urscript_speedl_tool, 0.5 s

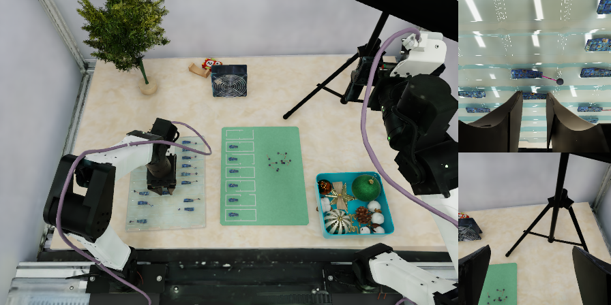R 282 535 469, 7 11 99, 100 4 -8, 86. L -209 942 404, -1 99 12, 100 0 3, 27. Camera 959, -2 87 49, 100 2 0

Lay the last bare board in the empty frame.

speedl(in_tool([0.000, 0.000, 0.000, 0.00, 0.00, 0.00]), a=5) # right
rq_move(0) # right
speedl(in_tool([0.080, 0.078, -0.050, -0.01, 0.12, 0.01]), a=5) # left
rq_move(196) # left
